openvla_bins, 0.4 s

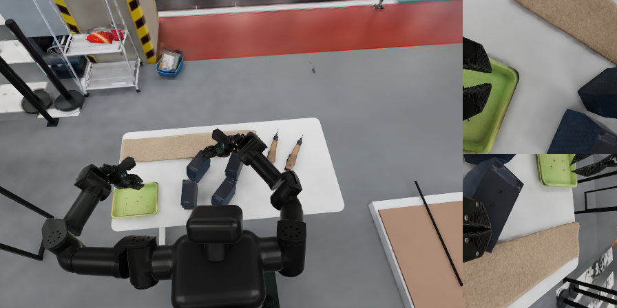R -148 2 1483, -79 22 57, 11 -87 49, 0. L -452 149 1427, 41 25 88, 47 77 -44, 16. Camera 1408, -2 -50 -87

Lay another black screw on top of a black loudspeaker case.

128 128 128 128 128 128 0 88 149 135 128 130 130 45
